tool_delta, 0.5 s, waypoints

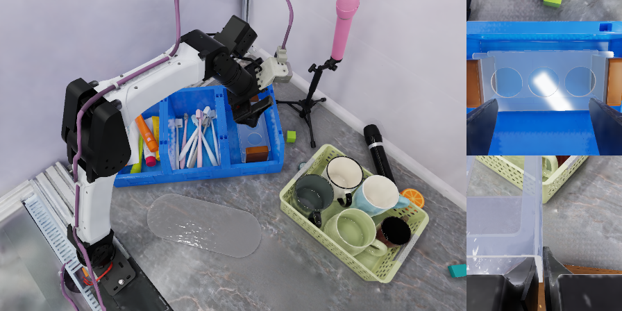R 306 574 -103, 6 29 95, 100 2 -7, 4. L 51 622 461, 60 80 6, 12 -1 -99, 82. Camera 767, 0 89 46, 100 0 0

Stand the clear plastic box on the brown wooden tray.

R473556452471506507496 L493499503500499500501
